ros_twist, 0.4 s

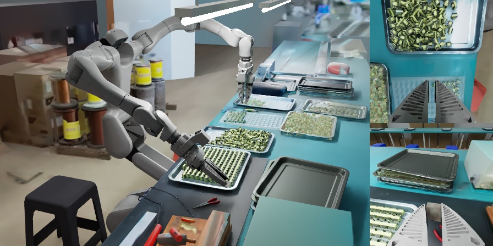R 647 -397 91, 75 13 -65, 19 -98 1, 35. L 564 409 169, 0 9 -100, -100 1 0, 15. Camera 945 -1674 800, -31 88 -34, 94 34 0

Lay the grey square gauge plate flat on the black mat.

right_twist: {linear: {x: 0.035, y: -0.153, z: -0.091}, angular: {x: 0.05, y: -0.10, z: -0.27}}
right_gripper: {position: 0.024}
left_twist: {linear: {x: 0.000, y: 0.000, z: 0.000}, angular: {x: 0.00, y: 0.00, z: 0.00}}
left_gripper: {position: 0.015}
